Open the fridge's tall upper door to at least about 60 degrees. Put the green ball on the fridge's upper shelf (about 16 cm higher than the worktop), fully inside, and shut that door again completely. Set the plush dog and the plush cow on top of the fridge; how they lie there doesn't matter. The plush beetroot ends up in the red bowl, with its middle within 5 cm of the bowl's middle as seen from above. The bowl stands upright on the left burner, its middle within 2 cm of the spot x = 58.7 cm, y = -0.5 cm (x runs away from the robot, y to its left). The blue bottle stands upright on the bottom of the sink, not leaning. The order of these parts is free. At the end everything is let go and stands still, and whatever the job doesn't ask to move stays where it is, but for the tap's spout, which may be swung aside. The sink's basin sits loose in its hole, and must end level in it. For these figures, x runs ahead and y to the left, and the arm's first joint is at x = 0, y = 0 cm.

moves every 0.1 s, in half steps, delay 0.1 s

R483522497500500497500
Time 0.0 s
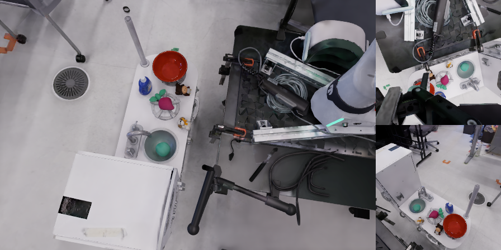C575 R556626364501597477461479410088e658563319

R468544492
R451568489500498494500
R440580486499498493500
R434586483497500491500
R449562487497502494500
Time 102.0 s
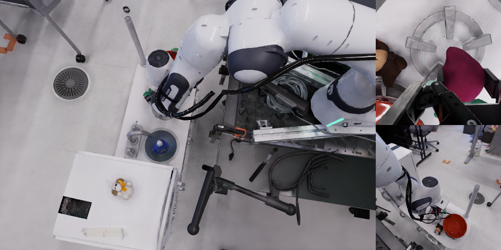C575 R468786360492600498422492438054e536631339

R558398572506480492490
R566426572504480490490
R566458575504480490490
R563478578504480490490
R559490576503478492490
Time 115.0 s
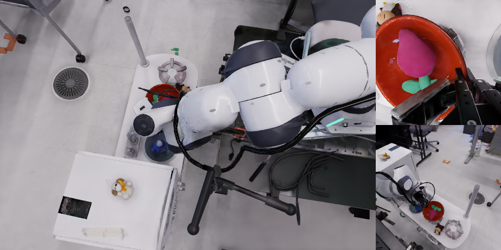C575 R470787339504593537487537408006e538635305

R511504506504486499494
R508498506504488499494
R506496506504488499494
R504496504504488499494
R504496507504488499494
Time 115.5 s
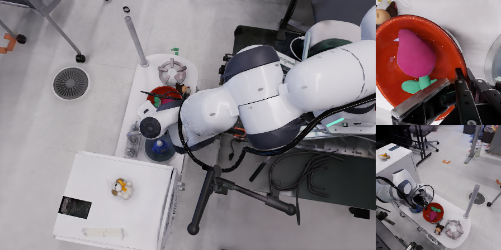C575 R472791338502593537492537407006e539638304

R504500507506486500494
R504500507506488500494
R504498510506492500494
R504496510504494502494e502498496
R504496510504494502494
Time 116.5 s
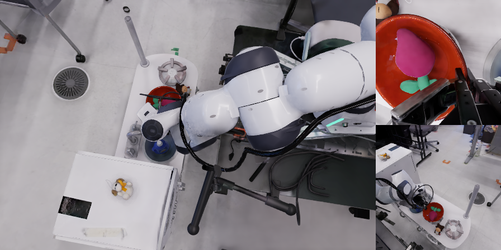C575 R472792338501592538498538408006e539639304

R504496510501500501528
R504496510503500500525
R503492509503500500517
R500486506503500500507
R497486506
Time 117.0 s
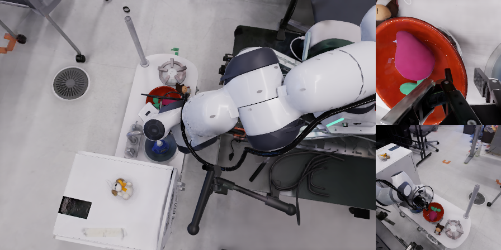C575 R473793338500592538499538408034e539639304

R498486504
R500488500
R501488499
R503490497
R506492497
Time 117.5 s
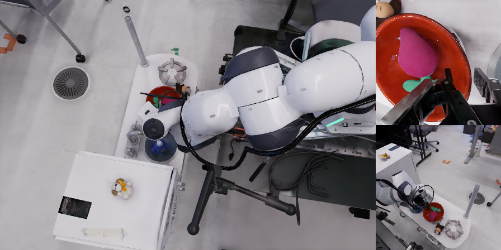C575 R472792339500592539498539408034e539639304

R504496499
R504498499
hold
hold
hold
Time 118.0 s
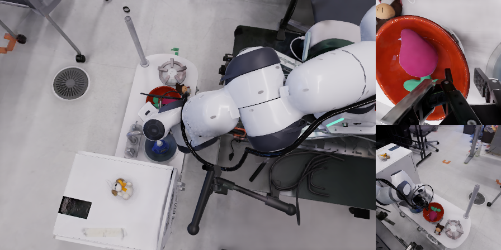C575 R473791339500592539499539408034e539637303

hold
R499474496499502496500
R500446489495502491500
R497412494489504483505
R497388500482504473505
R501370518474504464514
R502362540466504461511
R510370562457502464518
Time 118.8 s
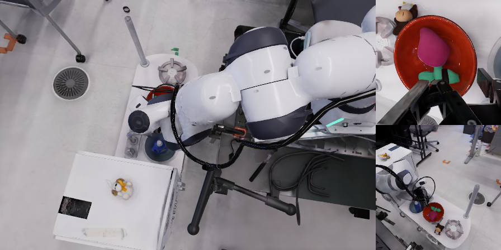C575 R472775340512593536500536407046e538625309

R517382573450502468510
R527416574445500477519
R532444569444498485511
R530470549452498493510
R533496543456496500512
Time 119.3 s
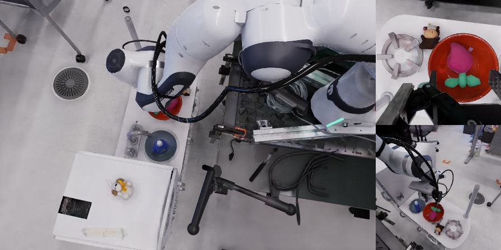C575 R474756358528595512502512401070e538610332

R534512542457496507511
R534520539460496510508
R530536543464496518500
R527548546468496525500
R526560544471496528500
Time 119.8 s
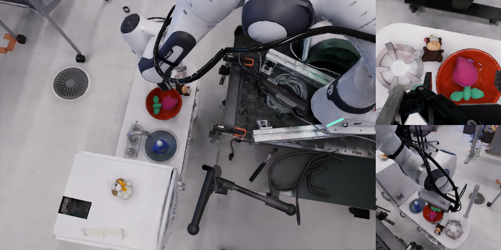C575 R483758369527596492503491400082e542608349

R523572536478496529500
R518576527485496528500
R509574519489496527500
R503566511491498522500
R496554510494498520500
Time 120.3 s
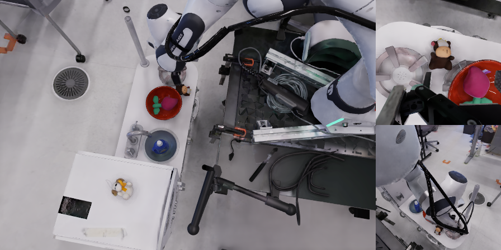C575 R490768376516597483507482402082e545611361

R491546508494498517500
R488540508495500515500
R487536507497500514500
R487534507497500514500
R487534507497500514500
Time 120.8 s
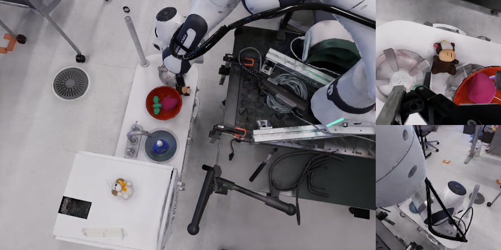C575 R492774377512598482509481402082e546615365

R489532505497500514500
R490532507497502514500
R487526507498502513500
R487522507497502511500
R486516505498500510500
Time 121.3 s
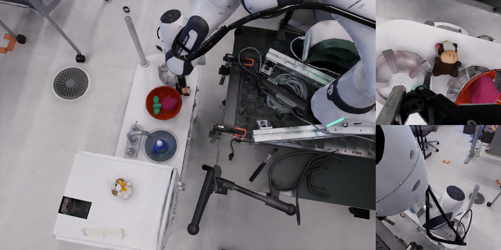C575 R493777377509598482510481402082e546617366

R483514505498500510500
R483514505498500510500
R484514507498502510500
R489514505497502508500
R491512505
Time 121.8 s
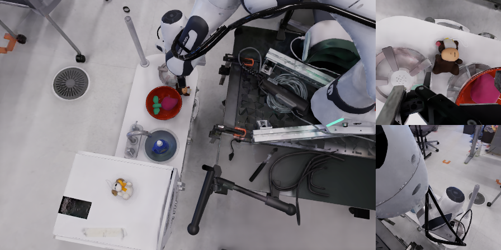C575 R492778377507598482511481402082e546617366

R493508504
R491504503
R492500500
R493500498
hold
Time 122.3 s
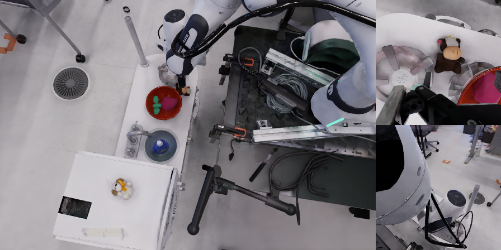C575 R491779378504598480510480403082e547619368

hold
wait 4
R520514498500502494500
R537528495499506493500
R541554494497506494500
R541572494496508496500
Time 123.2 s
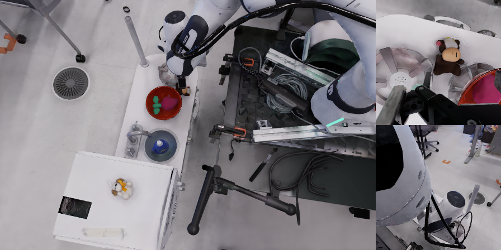C575 R493781377505598480509479403082e546621368

R526558498499506499500
R513560502497504503500
R501554501497504506500
R494542503497502506500
R493540501496502507500
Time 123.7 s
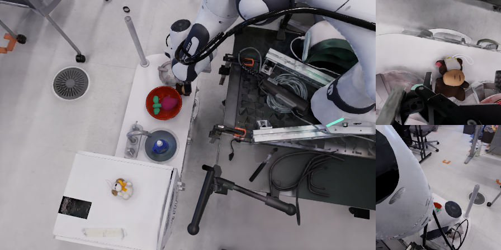C575 R499792376507597478507477403082e546629370

R492536500496502507500
R490534498496502507500
R492530500496502507500
R490526498497502506500
R489524500497502506500
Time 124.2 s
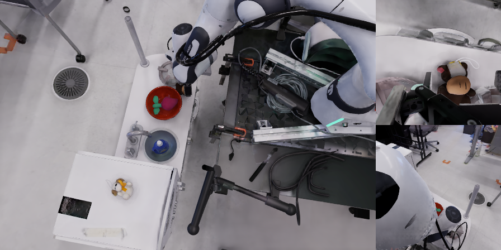C575 R499798375505597476506475403082e547635371

R489522500497502506500
R490522498497502506500
R492518500497500506500
R492512500497500506500
R493506501
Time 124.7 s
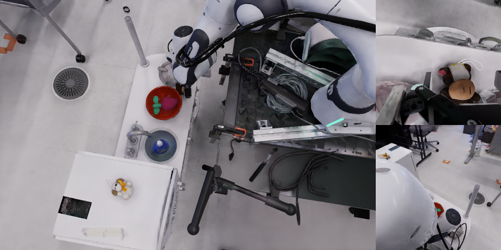C575 R498802374504597474506474404082e548639372

R493502501498502504460
R493500501498502504460
R493500501500500503460
R496500501500500503460
R499502501500500503460
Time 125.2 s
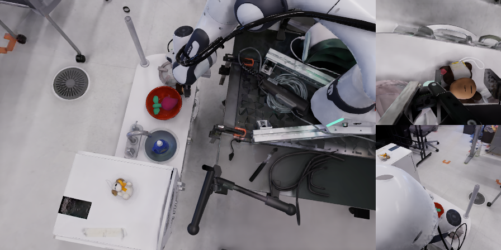C575 R497802374503596474506474404054e548640372

R500502500501500501460
R503502500500500500460
R503500500500500500470
R501498499500498500470
R500498500500498500470
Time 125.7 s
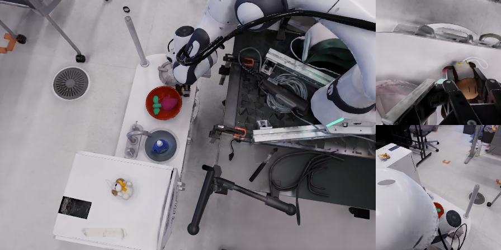C575 R497803375502596474506474404030e549640373

hold
hold
hold
hold
hold
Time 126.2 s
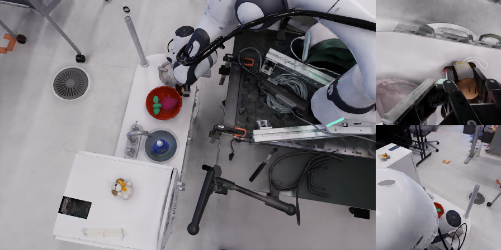C575 R497803375502596474507474404030e549640373

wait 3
R508480503500502497490
R515460507502502496490
R524444516504502490490
R532428525507502487490
R535416528509502483490
R538410528512502480490
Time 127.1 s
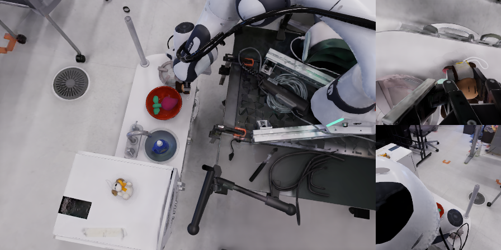C575 R497798378502597475506475403030e549636373

R533404521510500479490
R529402513510500479490
R524384505510502479490
R520366500512502478490
R510348485510502479490
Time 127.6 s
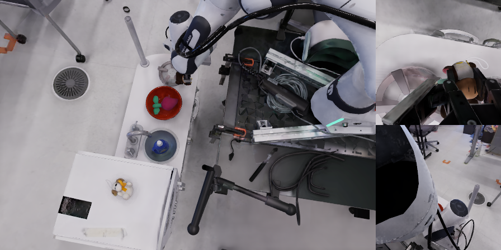C575 R498785382509598481505480402030e547622369

R501334469510502479490
R489332447509502483490
R485336432507502485490
R479348417505502487490
R478358410503502489490
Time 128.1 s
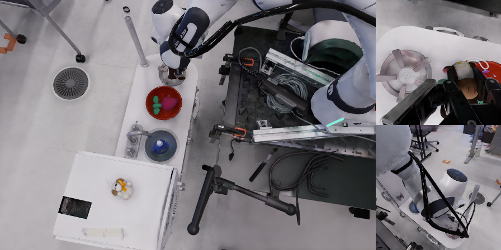C575 R491760376515598485506484401029e547603359

R474370406503502492490
R471378403502502493490
R467384396500502494490
R464388390
R463392386497504497490
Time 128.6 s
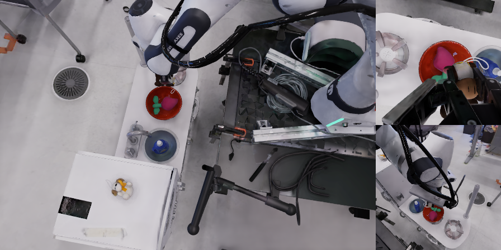C575 R481739359516598486507485401029e550590348

R460394386
R456398384496504498490
R452400383494504500490
R449402380494504500490
R448406376493504501490
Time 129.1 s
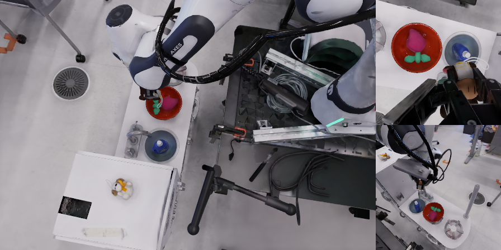C575 R470722339513598485509484402029e553583340

R455416386493504501490
R460426397493504498490
R465434409493504498490
R479450434494506497490
R479452434494506497490
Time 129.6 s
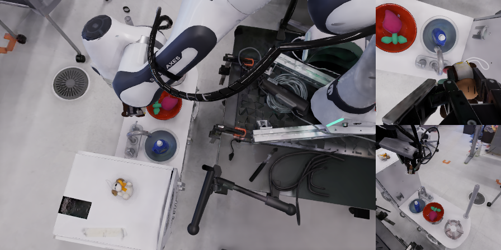C575 R461710320510598483512482402029e554580334

R478452427493506498490
R472446416493504498490
R481454427494504497490
R479454423494504497490
R476454420493504498490
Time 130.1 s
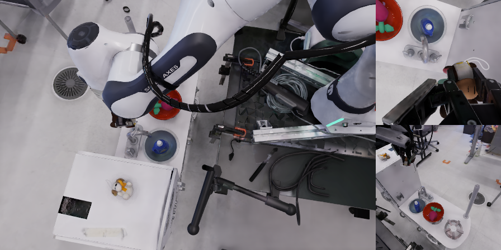C575 R455703310507598481512481403029e554580331

R471450412493504498490
R478460427492504497490
R476464423492504497490
R474468417492504497490
R467468407493504498490
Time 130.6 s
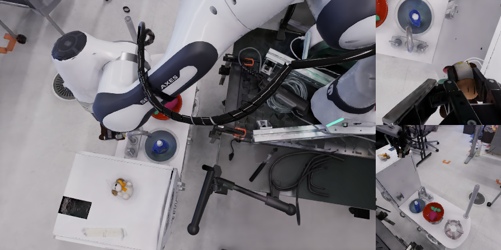C575 R450696298504598479514479403029e554580327

R474476420493504498490
R471484414493504498490
R468488412492504497490
R461490401492502500490
R469494419492502497490
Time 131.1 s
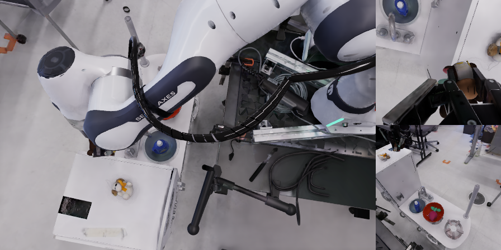C575 R444692286500597477515477404028e552583324

R471514417493502498490
R471530420494504497490
R471540420493504498490
R473534431493504498490
R474538444494504500490
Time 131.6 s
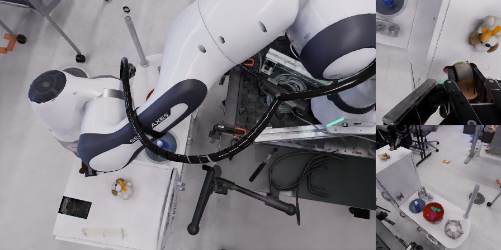C575 R440695274500597475516475405028e548589320

R477536456494504500490
R480534461494506500490
R482532464496506498490
R484524466497504500490
R485518467
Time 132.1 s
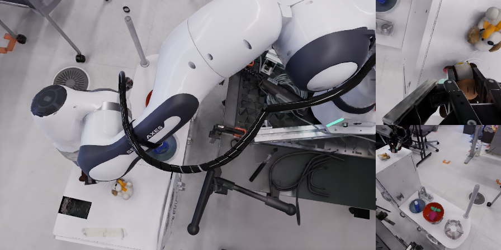C575 R437702270500596473516474405028e545595318

R487516469
R488516470
R488518473
R488520473
R489514474
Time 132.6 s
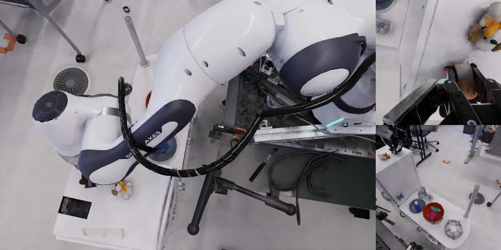C575 R437706269500596473516473405028e543598317

R491508476
R491504479
R492500480499504501524
R493500481499504501524
R496500482499504501524
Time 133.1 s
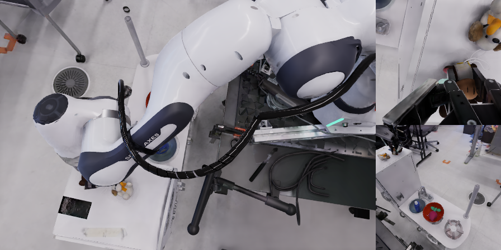C575 R436707267499596473516473405032e543599316

R498502486499504499516
R497502494499502499507
hold
R500500506
R501498504
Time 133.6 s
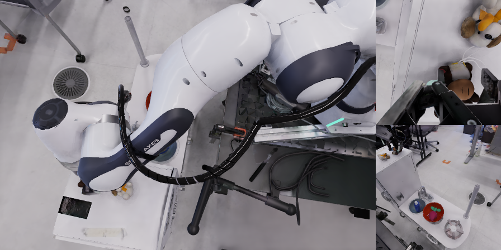C575 R435707265499596472514473405052e543600315

R504498502
R506498500
R506498500
R506498500
R506498500
R506498500
R506498500
R503498500
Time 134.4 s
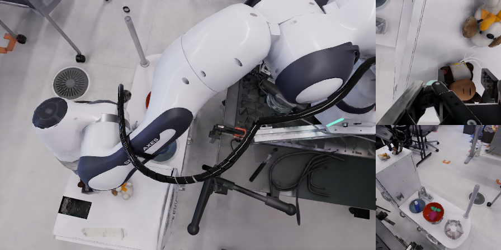C575 R435707266499596472514473405052e542601315

hold
hold
hold
R501468504
R501440510
R502398517500500500525
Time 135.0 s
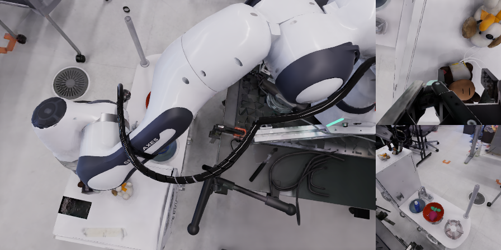C575 R435706266499596472515473405052e543600315

R505366526500500500525
R508370526500502500532
R511386523500502500523
R512432516500502500514
R515472510501502499505
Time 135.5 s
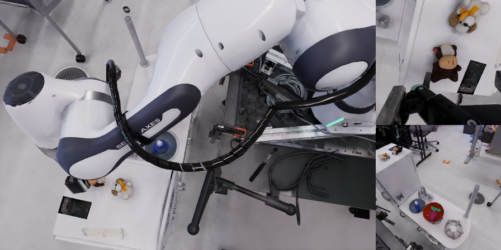C575 R434685269498596472516472405085e547592317

R514498506
R515510505
R513508505
R511506503
R510504504
